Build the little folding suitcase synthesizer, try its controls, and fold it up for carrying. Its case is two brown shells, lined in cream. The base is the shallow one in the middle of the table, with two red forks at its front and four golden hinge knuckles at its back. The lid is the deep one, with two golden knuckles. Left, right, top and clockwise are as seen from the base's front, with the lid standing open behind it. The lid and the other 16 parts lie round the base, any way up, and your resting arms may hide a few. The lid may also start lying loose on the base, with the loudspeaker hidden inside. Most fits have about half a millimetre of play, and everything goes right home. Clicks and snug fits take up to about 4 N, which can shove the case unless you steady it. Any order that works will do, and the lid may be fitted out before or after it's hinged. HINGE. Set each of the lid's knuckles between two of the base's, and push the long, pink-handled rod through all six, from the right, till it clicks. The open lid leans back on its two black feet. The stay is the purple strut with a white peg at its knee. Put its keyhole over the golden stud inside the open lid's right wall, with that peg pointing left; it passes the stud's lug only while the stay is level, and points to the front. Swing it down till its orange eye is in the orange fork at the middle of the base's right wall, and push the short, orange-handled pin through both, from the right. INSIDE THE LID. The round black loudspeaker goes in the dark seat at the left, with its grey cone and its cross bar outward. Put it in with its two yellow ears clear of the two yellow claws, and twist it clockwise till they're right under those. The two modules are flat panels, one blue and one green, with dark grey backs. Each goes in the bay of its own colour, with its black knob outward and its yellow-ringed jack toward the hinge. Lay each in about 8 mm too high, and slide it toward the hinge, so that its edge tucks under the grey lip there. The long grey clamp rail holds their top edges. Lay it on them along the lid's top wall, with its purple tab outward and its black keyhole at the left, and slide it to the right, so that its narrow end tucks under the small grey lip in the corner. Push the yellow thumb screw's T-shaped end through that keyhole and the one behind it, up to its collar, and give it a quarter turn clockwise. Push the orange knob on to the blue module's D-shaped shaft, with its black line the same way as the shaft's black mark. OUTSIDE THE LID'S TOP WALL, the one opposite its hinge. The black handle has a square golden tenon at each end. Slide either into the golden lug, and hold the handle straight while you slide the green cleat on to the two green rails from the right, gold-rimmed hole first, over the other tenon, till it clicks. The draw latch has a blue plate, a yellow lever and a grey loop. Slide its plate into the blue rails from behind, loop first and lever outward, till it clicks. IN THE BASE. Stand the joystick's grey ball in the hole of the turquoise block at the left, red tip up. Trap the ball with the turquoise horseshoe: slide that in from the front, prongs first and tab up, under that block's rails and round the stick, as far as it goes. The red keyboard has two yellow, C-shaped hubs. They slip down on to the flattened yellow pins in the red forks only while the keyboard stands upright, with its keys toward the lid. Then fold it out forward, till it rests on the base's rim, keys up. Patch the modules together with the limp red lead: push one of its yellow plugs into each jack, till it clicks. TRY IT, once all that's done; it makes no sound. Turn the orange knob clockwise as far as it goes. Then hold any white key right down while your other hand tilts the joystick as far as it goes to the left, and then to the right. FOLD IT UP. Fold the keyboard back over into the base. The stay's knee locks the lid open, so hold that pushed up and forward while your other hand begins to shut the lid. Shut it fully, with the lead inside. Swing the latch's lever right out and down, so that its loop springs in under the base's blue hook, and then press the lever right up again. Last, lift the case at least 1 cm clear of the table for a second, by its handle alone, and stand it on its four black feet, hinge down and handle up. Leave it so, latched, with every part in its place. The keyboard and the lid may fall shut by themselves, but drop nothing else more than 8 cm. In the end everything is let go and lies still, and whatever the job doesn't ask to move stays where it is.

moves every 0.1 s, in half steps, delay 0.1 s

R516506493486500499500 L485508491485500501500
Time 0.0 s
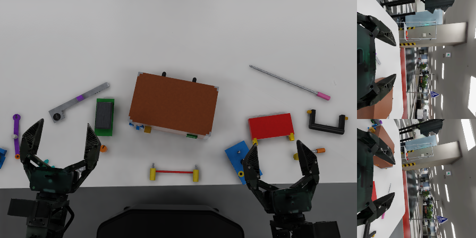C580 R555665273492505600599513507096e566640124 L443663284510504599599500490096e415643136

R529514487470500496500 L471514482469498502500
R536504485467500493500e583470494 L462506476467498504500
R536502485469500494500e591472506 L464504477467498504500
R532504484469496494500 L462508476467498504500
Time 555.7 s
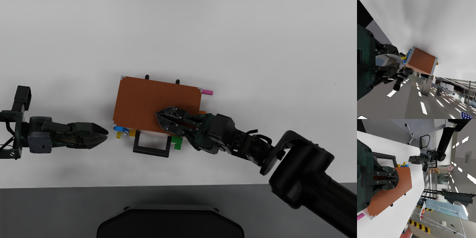C580 R490688286415536539541499591000e602632205 L458690271595531502528412539022e396627218

R504520493 L497510504502506498500
R504520493 L502504502
R504520493
R504520493
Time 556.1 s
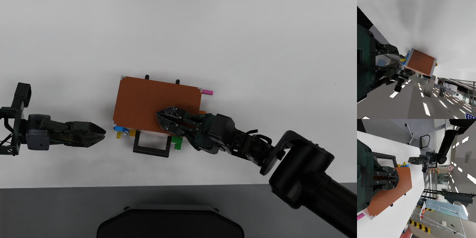C580 R490688286415536539541499591000e602632205 L457692272595530499529412537022e398625223

R504520493
R504520493
R504520493
R504520493
R504520493
R504520493 L518504502500500500494
R504520493 L536510501500500500494
R504520493 L539512498500500500493
R504520493 L531512496
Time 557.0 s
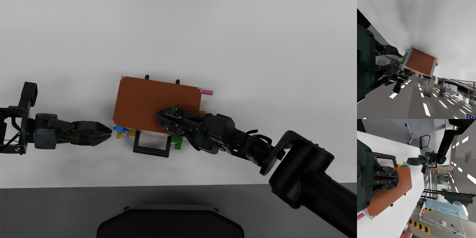C580 R490688286415536539541499591000e602632205 L462693273595531499529412537017e400626223

R504520493 L517506497500500498493
R504520493 L506502499502500498495e494496499
R504520493 Le490494498
R504520493
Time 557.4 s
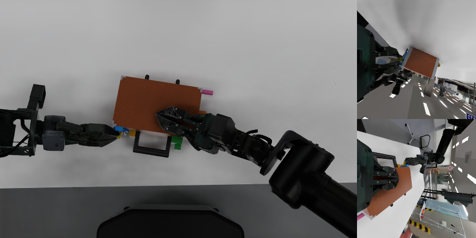C580 R490688286415536539541499591000e602632205 L465694272595530499528411536011e400627222

R504520493
R504520493
R504520493 L498500498514504501500
R504520493 L499504494529508500500
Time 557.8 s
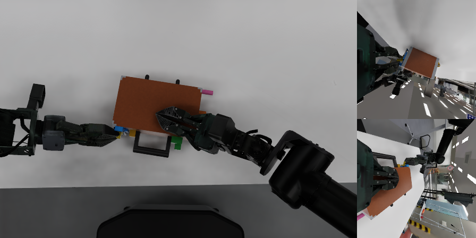C580 R490688286415536539541499591000e602632205 L465695272595531500529410532010e398627221

R504520493 L500504490535512499500
R504520493 L501506486535512501500
R504520493 L501506486535512501500
R504520493 L501508486533512498500
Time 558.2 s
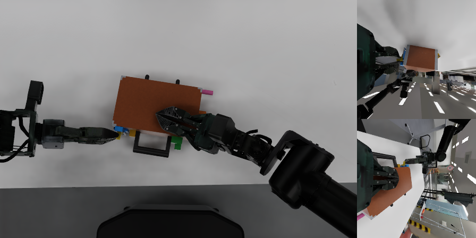C580 R490688286415536539541499591000e602632205 L465695272595531500530405509011e393627216

R504520493 L501510486533512498500
R504520493 L501510486533512500500
R504520493 L501512486533512500500
R504520493 L500512488533512500500
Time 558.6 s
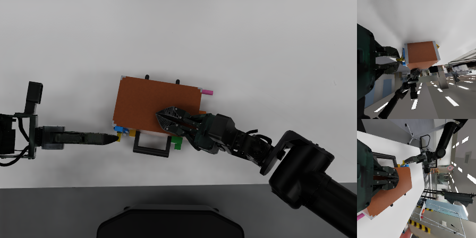C580 R490688286415536539541499591000e602632205 L464697270595530500529407479011e389626210

R504520493 L500514488533510500500
R504520493 L500512490533510500500
R504520493 L500514490533512500500
R504520493 L500514492533512500500
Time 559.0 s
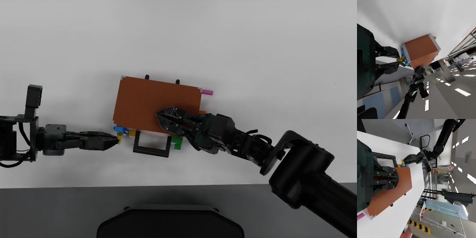C580 R490688286415536539541499591000e602632205 L464698269595530500527414457011e387627206

R504520493 L500514492531510500500
R504520493 L499512494531510500500
R504520493 L501512494533510500500
R504520493 L501514494533510500500
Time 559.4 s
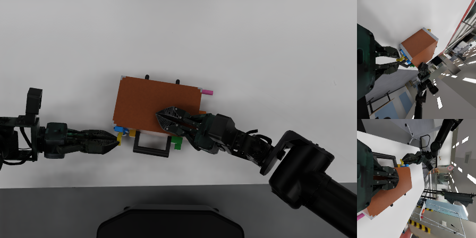C580 R490688286415536539541499591000e602632205 L464700269595530500522430432011e386628203

R504520493 L501514496533510500500
R504520493 L499514496531510500500
R504520493 L500514498531510498500
R504520493 L500514498533510498500
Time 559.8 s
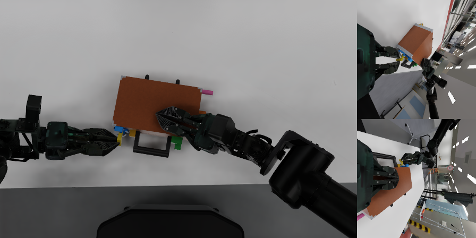C580 R490688286415536539541499591000e602632205 L464702269595530499516447417011e387630202

R504520493 L502514500533510500500
R504520493 L500514500533510500500
R504520493 L502512502533510498500
R504520493 L502512502533510498500
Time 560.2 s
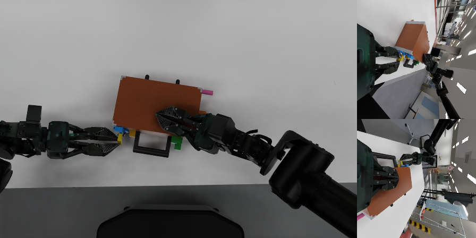C580 R490688286415536539541499591000e602632205 L464704270595530499509470405011e390634202

R504520493 L501512504535510501500
R504520493 L503510507535510499500
R504520493 L503506507519506498500
R504520493 L501504506
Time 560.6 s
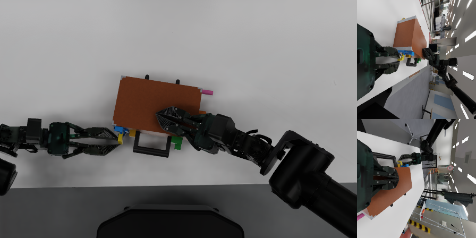C580 R490688286415536539541499591000e602632205 L464706270595530498501493400010e395637203

R504520493 L502494502486494499500
R504520493 L502490500471488500500
R504520493 L503488496465488499500
R504520493 L504488493465490499500
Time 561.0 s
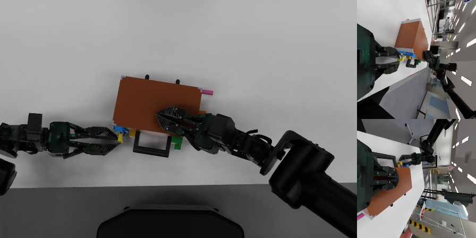C580 R490688286415536539541499591000e602632205 L464705270595530500507477403010e392635202

R504520493 L502490492465490499500
R504520493 L502490492465490501500
R504520493 L501492494465490501500
R504520493 L501490494467492500500e491492496
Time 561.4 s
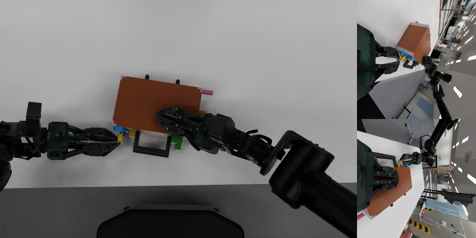C580 R490688286415536539541499591000e602632205 L464703269595530500515453413010e388632201

R504520493 L503490495467492500500e495496497
R504520493 L503488496467490500500
R504520493 L503490496467490500500
R504520493 L501490496467490500500
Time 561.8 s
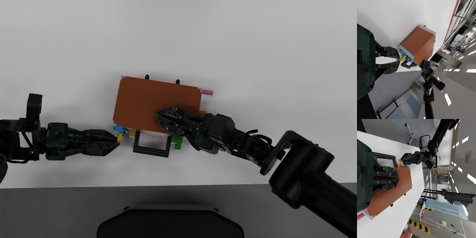C580 R490688286415536539541499591000e602632205 L464701269595530500521434428010e387630202

R504520493 L500490498467490500500
R504520493 L502490498467490502500
R504520493 L502490500467490502500
R504520493 L502488500467492500500
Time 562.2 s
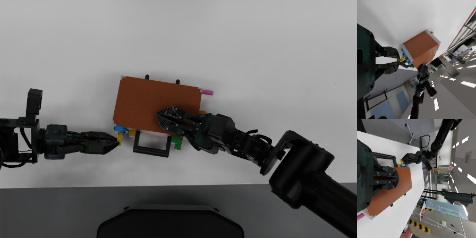C580 R490688286415536539541499591000e602632205 L464700269595530500526419448010e387628204

R504520493 L502490502467490500500
R504520493 L504490503467490500500
R504520493 L503490505467490500500
R504520493 L503490505465490499500
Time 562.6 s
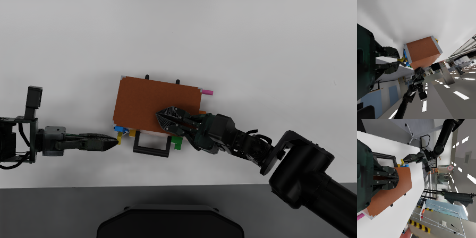C580 R490688286415536539541499591000e602632205 L464698269595531500530409472010e388628207

R504520493 L503490507465490499500
R504520493 L503490507467490500500
R504520493 L504490509467490500500
R504520493 L504490509467488500500
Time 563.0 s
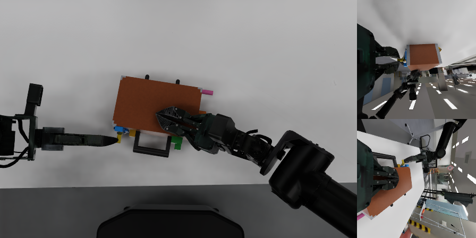C580 R490688286415536539541499591000e602632205 L464697269595531499531405497010e391628212

R504520493 L504490509467488500500
R504520493 L502492509465490499500
R504520493 L502494511465490499500
R504520493 L504494513467488500500
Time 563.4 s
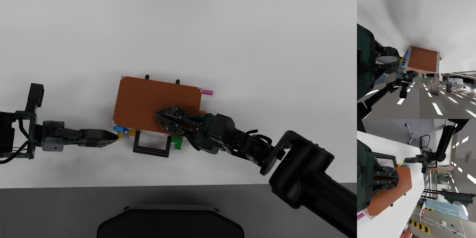C580 R490688286415536539541499591000e602632205 L465695271595531499530408523010e396628218

R504520493 L502496513465488499500
R504520493 L502494513465488499500
R504520493 L502496509480492500500
R504520493 L501498506494496499500
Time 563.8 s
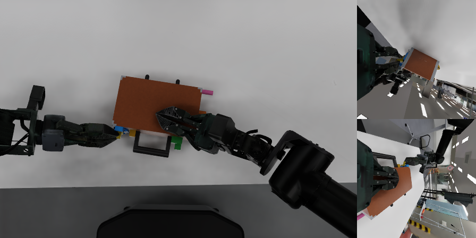C580 R490688286415536539541499591000e602632205 L465694272595531499528414543010e402628223

R504520493 L501498506
R504520493 L499500506
R504520493 L499500506
R504520493 L501500506
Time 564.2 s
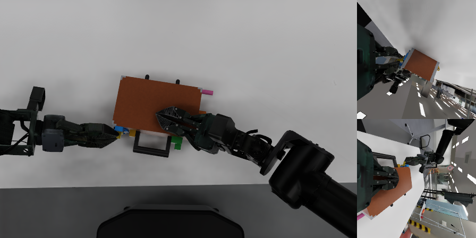C580 R490688286415536539541499591000e602632205 L465694272595530499527415545010e403628224

R504520493 L501500506
R504520493 L501500506
R504520493 L501500506
R504520493 L501500504
R504520491 L500500502512502500508
R502520490 L500500500520506500508
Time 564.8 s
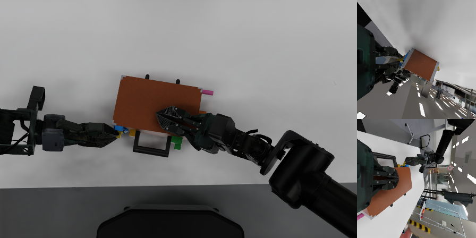C580 R490688287415536539541499591000e602632205 L465695272595531499528414542011e402628224

R502520490 L490496500515504499510
R502520490 L482492498504502499506
R504520491 L482496497
R504520491 L486496497e487482506
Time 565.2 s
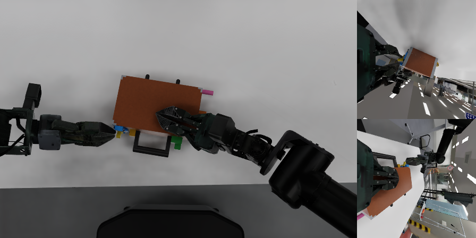C580 R490688287415536539541499591000e602632205 L463694273595530500528411536020e400627222

R502520490 L485496495e487480506
R502520490 L479504492
R502520490 L485500493
R504520491 L487496495
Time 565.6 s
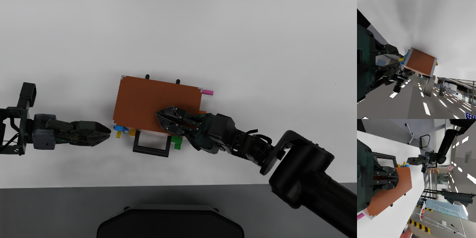C580 R490688287415536539541499591000e602632205 L460693273595530500528411536020e398624223

R504520491 L485496495
R502520490 L491498496
R502520490 L497500495
R502520490 L499502496
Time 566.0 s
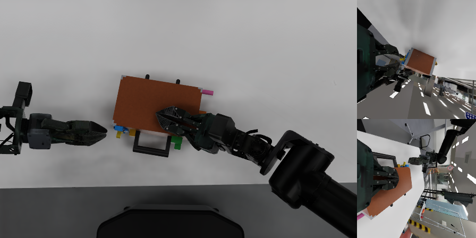C580 R490688287415536539541499591000e602632205 L458692273595530500528411536020e397623223

R504520491 L499502494
R504520491 L499502496e494492501
R502520490 L501500494
R502520490 L497504495
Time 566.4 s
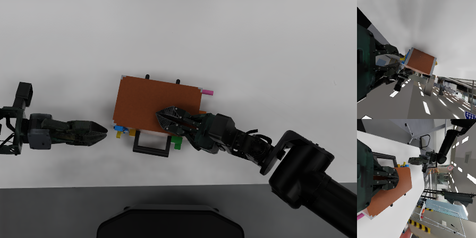C580 R490688287415536539541499591000e602632205 L458692272595530500528411536020e397623224

R502520490
R502520490
R504520491
R504520491
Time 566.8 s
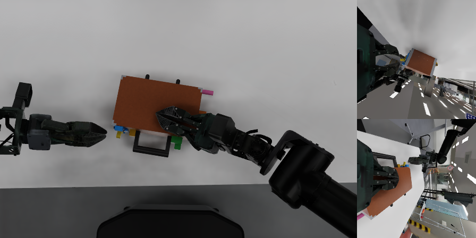C580 R490688287415536539541499591000e602632205 L458692272595530499529411536020e397622224

R502520490
R502520490
R505490493498500498500 L503492496515504505500
R507460495500500500500 L507484495531508508500
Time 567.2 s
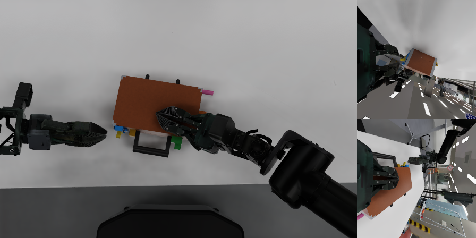C580 R490688286415537539541499591000e603631205 L458692273595532500531410532020e395622222

R504464499 L504484491520506504500
R513456494502502500500 L509488487516506503500
R530452481 L510490490523506507500
R533446480502502500500 L508486491523508507500
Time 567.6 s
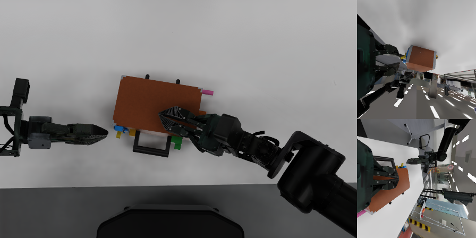C580 R493681285416537539542499591000e607627203 L459689272593536502535408518020e388620216

R540464473500510498500 L509486487521508506500e472480476
R549480459498516498500 L510488492524508505500
R550488453496514497500 L507492487523508507500
R548486452496514497500 L511492488523508507500
